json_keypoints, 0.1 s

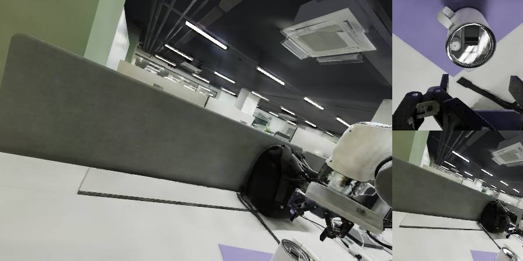R 529 -76 183, 14 -23 -96, 85 53 0, 78. Camera 300 511 400, 89 -44 -14, -36 -85 38
{"arm": {"points": [511.6, -48.2, 298.8, 486.9, -101.7, 183.4, 570.1, -50.1, 183.2]}}

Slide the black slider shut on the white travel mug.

{"arm": {"points": [512.1, -49.7, 297.0, 482.5, -105.6, 181.6, 574.1, -47.8, 180.9]}}
